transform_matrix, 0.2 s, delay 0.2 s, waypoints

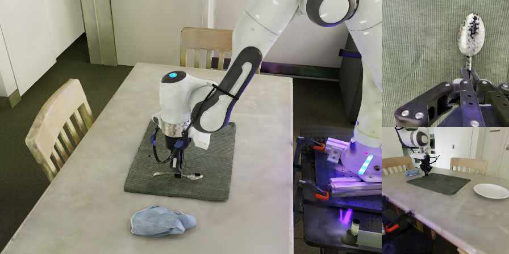R 580 173 32, -3 1 -100, -6 100 2, 7. Camera 349 1113 892, 16 -80 -57, -98 -21 1
matrix: -0.998 -0.062 -0.027 0.580 -0.062 0.998 0.014 0.173 0.026 0.015 -1.000 0.032; gripper: 0.007

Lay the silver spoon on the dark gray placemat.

matrix: -0.999 -0.045 0.003 0.585 -0.045 0.999 0.000 0.174 -0.003 0.000 -1.000 0.020; gripper: 0.000
